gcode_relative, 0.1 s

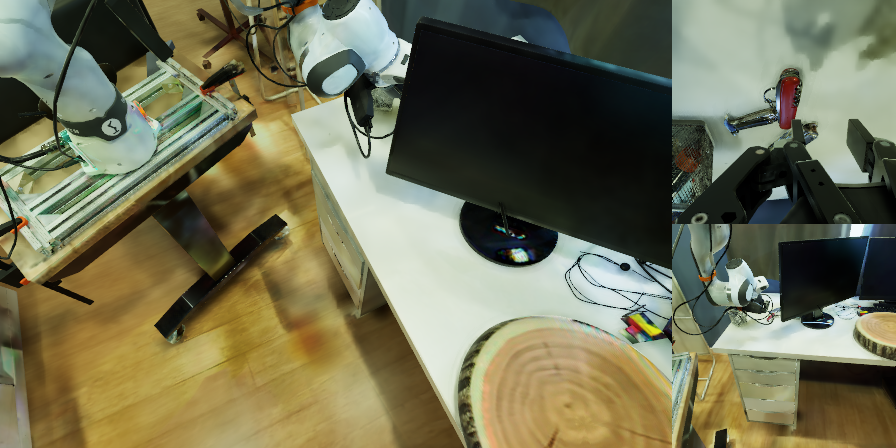R 529 -418 82, 47 -33 -82, 60 80 2, 38. Camera -67 -695 733, 33 31 -89, 67 -74 -1

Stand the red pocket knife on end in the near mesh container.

G91 G1 X0.0 Y0.0 Z0.0 A0.0 B-0.1 C0.1 S38.0
